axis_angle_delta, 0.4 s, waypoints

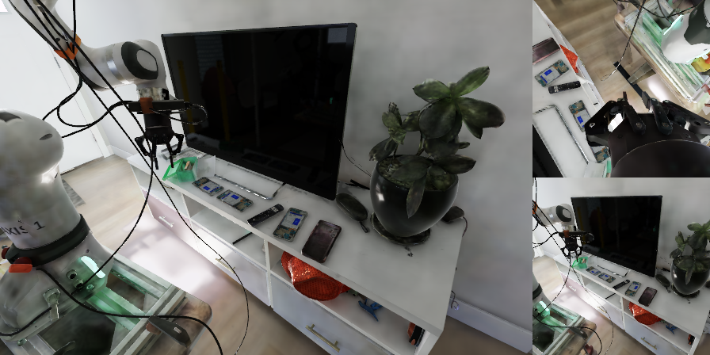R 304 17 289, -37 -24 -90, -75 64 14, 39. Camera -95 -589 631, 72 44 -54, 48 -87 -8

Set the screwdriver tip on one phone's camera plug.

position: 1.3 -1.0 -7.7; rotation: -0.21 0.01 0.98 32.2; gripper: 3.9
